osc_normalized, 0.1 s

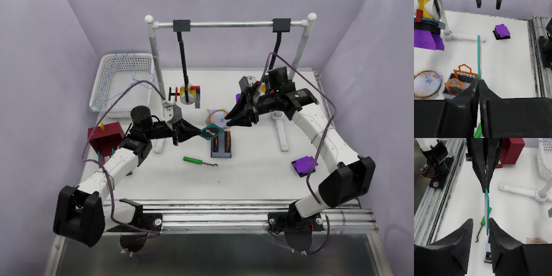R 262 -39 308, -15 96 -22, 99 15 0, 23. L 255 63 249, 18 -98 -5, -98 -18 5, 3. Camera -177 35 956, 50 0 -87, 0 -100 0

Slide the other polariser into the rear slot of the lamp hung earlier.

[0.005, -0.004, 0.001, 0.000, 0.000, 0.000, 0.49, 0.000, 0.000, 0.000, 0.000, 0.000, 0.000, 1.00]
